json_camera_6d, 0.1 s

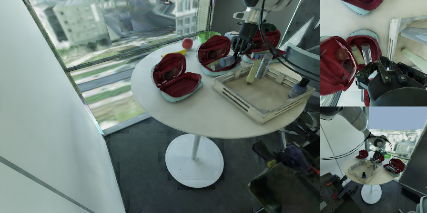R 401 -256 809, -15 82 56, 32 58 -75, 26. Camera 500, -8 -71 -70
{"arm": {"position": [0.401, -0.256, 0.809], "rotation": [0.937, -0.064, 0.344, 0.316, 0.575, -0.754], "gripper": 0.026}}

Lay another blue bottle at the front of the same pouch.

{"arm": {"position": [0.393, -0.253, 0.818], "rotation": [0.916, -0.018, 0.401, 0.338, 0.572, -0.747], "gripper": 0.000}}
